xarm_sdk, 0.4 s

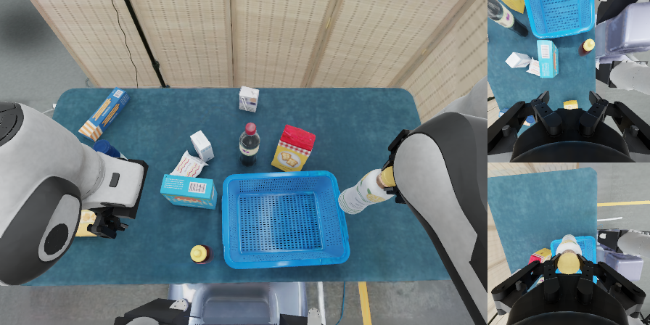R 432 -271 371, -1 -1 -100, -100 -3 1, 34. L 332 255 310, 0 -1 -100, -100 -1 0, 85. Camera 245 10 848, 36 2 -93, 11 -99 2
right.set_servo_cartesian([432.4, -271.4, 371.1, 179.3, -0.5, -88.5])
right.set_gripper_position(342)
left.set_servo_cartesian([332.3, 254.9, 309.9, 179.9, -0.5, -89.3])
left.set_gripper_position(849)

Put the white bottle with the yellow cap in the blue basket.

right.set_servo_cartesian([379.1, -225.4, 364.9, 179.9, -0.2, -88.7])
right.set_gripper_position(0)
